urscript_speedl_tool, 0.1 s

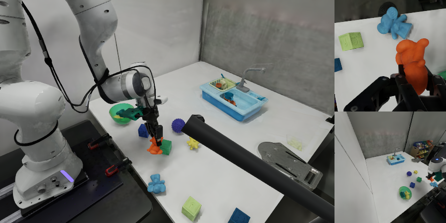R -45 597 521, 21 88 -43, -50 47 73, 31. Camera 752, 0 63 78, 100 0 0

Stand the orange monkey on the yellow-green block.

speedl(in_tool([-0.012, -0.113, 0.050, -0.02, -0.07, 0.49]), a=5)
rq_move(255)
